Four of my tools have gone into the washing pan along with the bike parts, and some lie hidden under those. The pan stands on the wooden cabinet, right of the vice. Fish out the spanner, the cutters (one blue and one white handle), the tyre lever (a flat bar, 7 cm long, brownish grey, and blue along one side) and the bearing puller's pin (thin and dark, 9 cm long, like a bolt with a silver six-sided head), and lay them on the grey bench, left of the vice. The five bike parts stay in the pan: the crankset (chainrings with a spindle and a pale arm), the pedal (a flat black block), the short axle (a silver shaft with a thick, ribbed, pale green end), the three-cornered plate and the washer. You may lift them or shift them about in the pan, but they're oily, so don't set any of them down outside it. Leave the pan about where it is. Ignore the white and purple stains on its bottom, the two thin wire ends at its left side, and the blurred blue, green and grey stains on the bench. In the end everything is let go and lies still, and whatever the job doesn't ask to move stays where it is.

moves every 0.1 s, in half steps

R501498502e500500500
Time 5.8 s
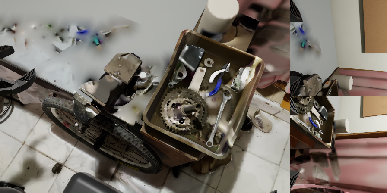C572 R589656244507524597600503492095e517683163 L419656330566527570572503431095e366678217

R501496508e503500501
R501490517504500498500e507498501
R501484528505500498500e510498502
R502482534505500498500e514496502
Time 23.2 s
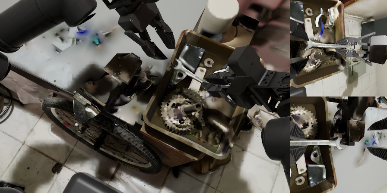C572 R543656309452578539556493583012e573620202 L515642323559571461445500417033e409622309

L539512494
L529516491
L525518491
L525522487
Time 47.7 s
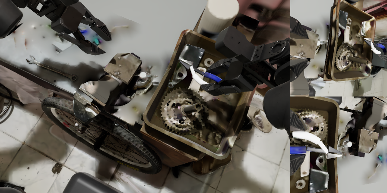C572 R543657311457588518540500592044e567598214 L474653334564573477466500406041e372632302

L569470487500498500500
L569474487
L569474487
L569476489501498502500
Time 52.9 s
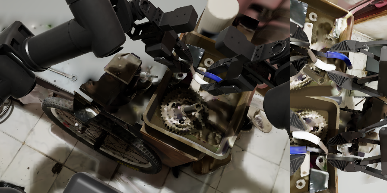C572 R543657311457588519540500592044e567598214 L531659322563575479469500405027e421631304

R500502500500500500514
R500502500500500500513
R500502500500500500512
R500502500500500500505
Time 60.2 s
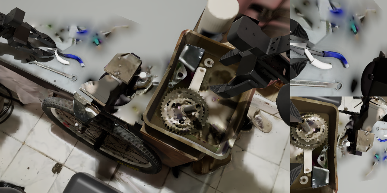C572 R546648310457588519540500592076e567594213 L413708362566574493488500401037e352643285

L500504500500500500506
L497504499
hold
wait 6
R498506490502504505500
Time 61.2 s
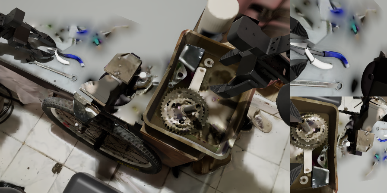C572 R546648310457588519540500591076e567594212 L412708362566574493489500401040e352643285

R498512481508508512500
R499512478508510512500
R495514478508510512500
R492512477511512515500
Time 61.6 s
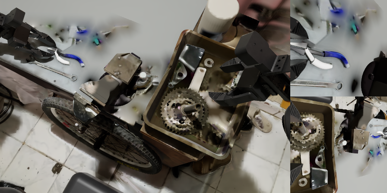C572 R546650306451582528547498588076e571598203 L412708362566574493489500401040e352643285

R497514477510514517500
R497514477510514517500
R494516476512514517500
R494514476509512516500
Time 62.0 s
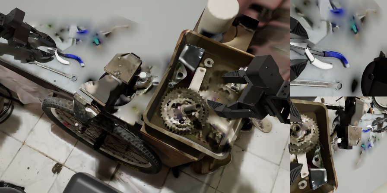C572 R546653302446574539556497583076e574602193 L412708362566574493489500401040e352643285

R494514476510512517500
R495512478513512518500
R497516477511512515500
R495516478511512515500
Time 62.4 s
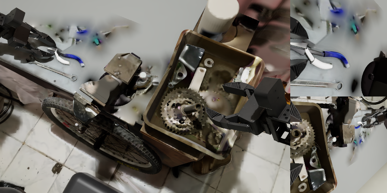C572 R545656298442563551565498576076e576608181 L412708362566574493489500401040e352643285

R492514477511514519500
R497518477510514517500
R494520481508512514495
R493520484508510514495
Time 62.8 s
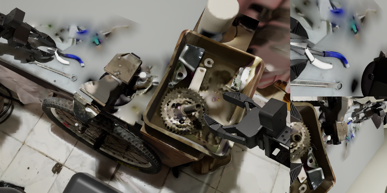C572 R545658294441553560571500570075e575611173 L412708362566574493489500401040e352643285

R492518486508510514500
R494518487506510513500
R495516493504506509500
R495516498
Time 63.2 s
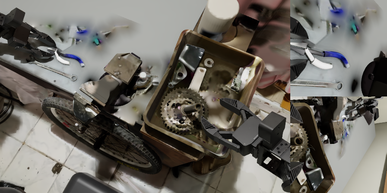C572 R543661292441545567576502565072e574613168 L412708362566574493489500401040e352643285

R494516501
R496512502501502502500
R496512502
R496510500502502504500
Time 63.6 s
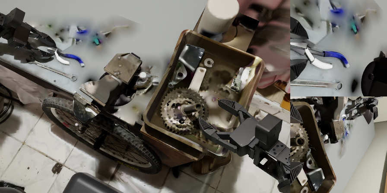C572 R543663292441545568576503565072e574614168 L412708362566574493489500401040e352643285

R496510500
R496510500
R496510502501500502500
R496510502
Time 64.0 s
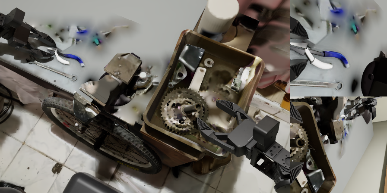C572 R542665292441543568576503564072e574614168 L412708362566574493489500401040e352643285

R498512501501502502500
R498510501
R496510502501502502500
R496510502
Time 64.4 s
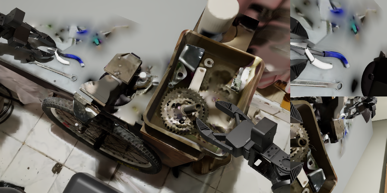C572 R542667293441542569577504563072e574615168 L412708362566574493489500401040e352643285

R496510500502500504500
R496506502
hold
hold
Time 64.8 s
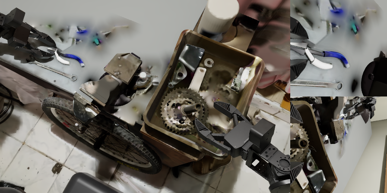C572 R541668293441541569577504563072e575616169 L412708362566574493489500401040e352643285

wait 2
R496508506501500497493
R492518512503500497493
R490520511501498497494
R490524511501498497492
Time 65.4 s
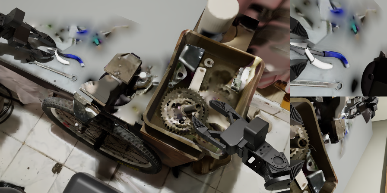C572 R540671294441541570577502564065e575616171 L412708362566574493489500401040e352643285

R489522514503498497493
R490522511501498497495
R491522510501498497492
R490522513503500497494
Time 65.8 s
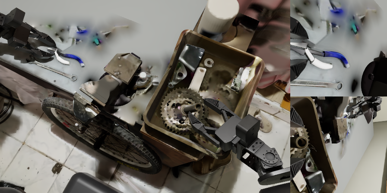C572 R538674297441541570576499565058e575618175 L412708362566574493489500401040e352643285

R490522511502500499495
R490522511
R491524515
R490522513
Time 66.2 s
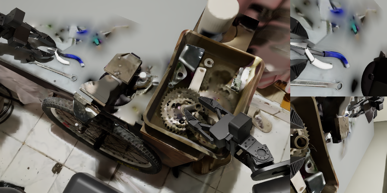C572 R536679300441540570576499565053e575620179 L412708362566574493489500401040e352643285

R495512504499500498460
R500504500499500498460
R500500500500500500460
R500500500500500500472
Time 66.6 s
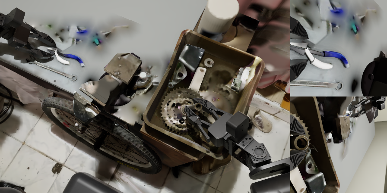C572 R535680301441541570576498565029e575620180 L412708362566574493489500401040e352643285

R500500500500500500471
R500500500500500500471
R500492500
R500484500
R503462503
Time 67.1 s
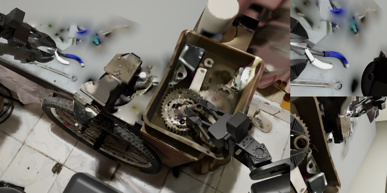C572 R536680300442542569576499565029e575619179 L412708362566574493489500401040e352643285

R505442507
R518414521
R528396529507498501490
R545386537508500499490
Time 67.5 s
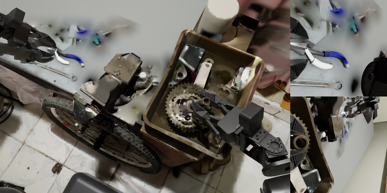C572 R539667302441543568576501565029e576616178 L412708362566574493489500401040e352643285

R555384541506502499490
R535420530506500499490
R510456517506500499490
R498486505
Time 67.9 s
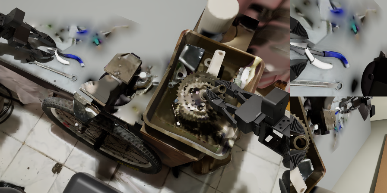C572 R546657306442542569576500565029e576613179 L412708362566574493489500401040e352643285

R497486503
R495484504
R495484504
R498486505
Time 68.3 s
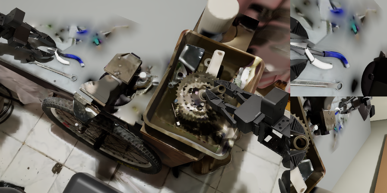C572 R545657306441542569576500565029e576613179 L412708362566574493489500401040e352643285

R500488504
R501492502
R501496502
hold
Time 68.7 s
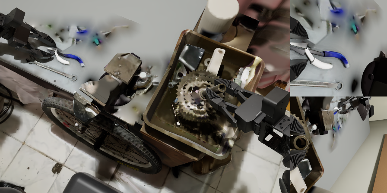C572 R545655307441541570576499565029e576613180 L412708362566574493489500401040e352643285

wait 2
R511500506e501500506
R541500519e501502522
R577500530e499504538
R596504534e499506547
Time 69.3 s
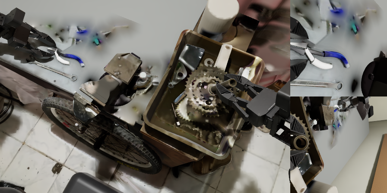C572 R554655311440541569576499566029e576613184 L412708362566574493489500401040e352643285

R591504527e497506543
R560504517499500498490e499504531
R527504508e499502513
R507504501
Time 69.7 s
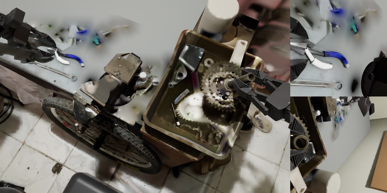C572 R565655314441541569576498565029e575614190 L412708362566574493489500401040e351643285

hold
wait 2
L500480500
L500462500
L503430501
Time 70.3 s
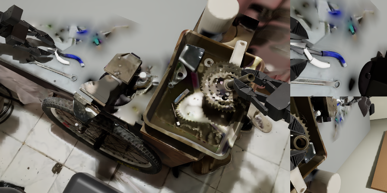C572 R565655314441541569576499565029e575614190 L412704361566575492489500401040e350640285

L506410499
L515396495502504499500
L524392489502506499500
L538404483504512500500
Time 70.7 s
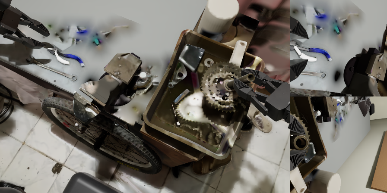C572 R565655314441541569576499565029e575614190 L415685360566575491486500401040e346633284

L548416479507516501500
L554438474507518501500
L555450471505518502500
L560468467505518502500
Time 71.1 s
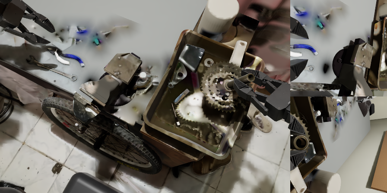C572 R565655314441541569576499565029e575614190 L425673354563576486475503403040e347631286

L566476466505518502500
L565486465505518502500e527524516
L567488464505518502500e529526516
L567492464505518502500
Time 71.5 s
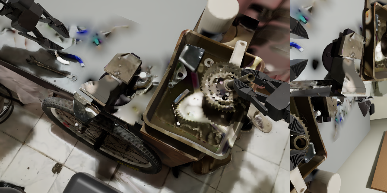C572 R565655314441541569576499565029e575614190 L438671347559578481463506407040e352635289

L567494464505518502500
L566498462505518502500
L566498462505518502500
L567498464505518502495
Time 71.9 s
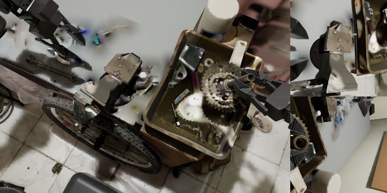C572 R565655314441541569576499565029e575614190 L451671340555580477452508412039e359638293

L567496464503518503495
L566496462503518503495
L567496464504518500500
L567498464505520502500
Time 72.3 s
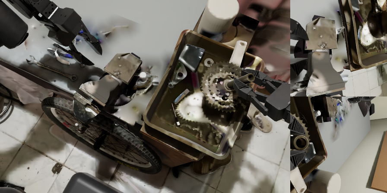C572 R565655314441541569576499565029e575614190 L464671333551582473442510419035e367640297

L564498463505518502500
L564496463505518502500e545492522
L564498463505518502500e547488523
L566498466505518502500
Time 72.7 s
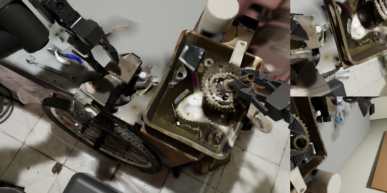C572 R565655314441541569576499565029e575614190 L477671325546583470432511427035e377640301

L566498466505518502500
L563498465503518503500
L565498465503518503500
L563500465506518504500
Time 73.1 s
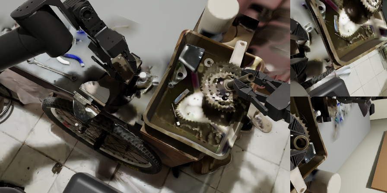C572 R565655314441541569576499565029e575614190 L489671318540585467424512437035e389640304

L563500465506518504500e557478514
L563502465505518502500e556474512
L562504468505516502500
L563512463505516502500
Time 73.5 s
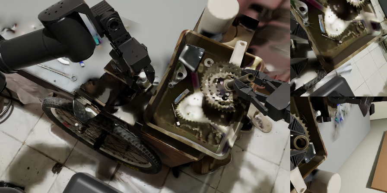C572 R565655314441541569576499565029e575614190 L502672311535587465416512447035e401637306

L561516464505516502500
L558522463503514503500
L556526464503510503500
L553534466e545496493
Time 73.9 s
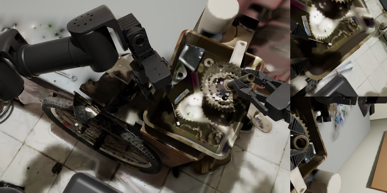C572 R565655314441541569576499565029e575614190 L514677304531588465412512454035e412637304

L551540467e538498492
L543548468
L536548469
L522534480
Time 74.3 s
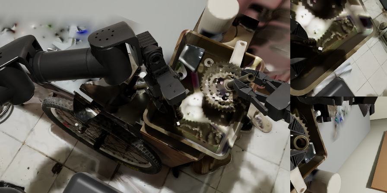C572 R565655314441541569576499565029e575614190 L521684298531589465412513455035e418638303

L513530485
L512530488
L511532486
L512524488
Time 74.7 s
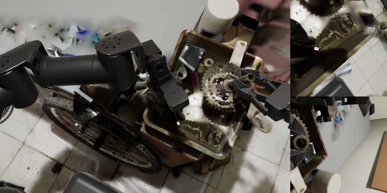C572 R565655314441541569576499565029e575614190 L524691295530589465412512454035e421641301

L509518491
L508516492
L506514493
L506512493
